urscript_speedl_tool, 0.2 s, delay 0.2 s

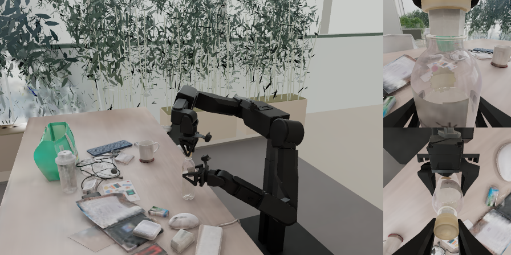R -12 652 1443, -1 100 0, -35 0 -94, 28. L -21 756 1446, -95 0 32, 32 1 95, 61. Base. Camera 887, 0 34 94, 100 0 0

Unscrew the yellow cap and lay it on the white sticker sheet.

speedl(in_tool([0.013, 0.000, -0.023, 0.00, -0.05, -0.05]), a=5) # right
rq_move(217) # right
speedl(in_tool([-0.005, 0.004, 0.006, -0.01, 0.03, 0.02]), a=5) # left
rq_move(128) # left
set_base([0.000, 0.000, 0.00])
